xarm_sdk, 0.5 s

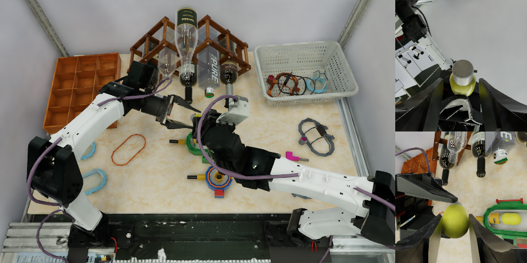R 263 -21 273, 95 24 -22, 10 -85 -51, 32. L 277 4 255, -10 -89 -44, 80 -34 50, 44. Camera -153 -37 957, 48 4 -87, 0 -100 -4
right.set_servo_cartesian([262.9, -20.7, 273.2, -112.8, -56.1, -56.5])
right.set_gripper_position(308)
left.set_servo_cartesian([276.7, 4.2, 255.5, 131.2, 47.9, 26.8])
left.set_gripper_position(430)

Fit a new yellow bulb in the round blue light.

right.set_servo_cartesian([259.8, -22.0, 267.3, -115.0, -57.7, -51.4])
right.set_gripper_position(0)
left.set_servo_cartesian([277.3, 58.0, 274.6, 124.9, 40.1, 20.1])
left.set_gripper_position(433)
